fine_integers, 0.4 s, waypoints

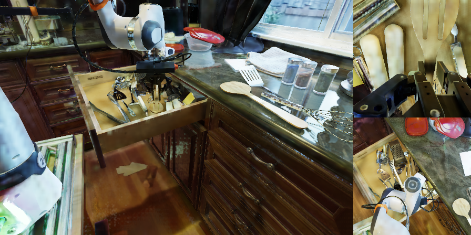R 411 328 -92, 0 0 -100, -95 31 0, 19. Camera 220 -392 293, 31 78 -55, 93 -37 0
41107,32814,-9171,-18438,25382,41,1924

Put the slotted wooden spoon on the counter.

40032,30726,5175,-20347,23949,27,23
